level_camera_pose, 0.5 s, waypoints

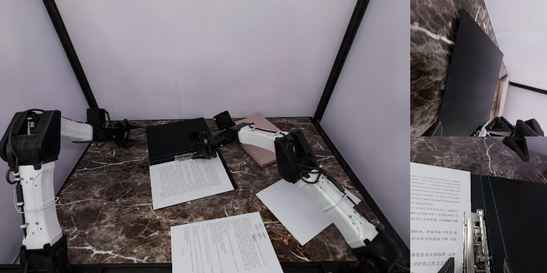R -65 627 649, -89 45 -7, -19 -22 96, 47. L -312 581 726, 65 47 60, 34 -88 33, 70. Camera 657, -2 64 77, 100 2 0
R484657412411545493481478596047 L422645431565547560534412533070

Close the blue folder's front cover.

R484661413411545494482478596048
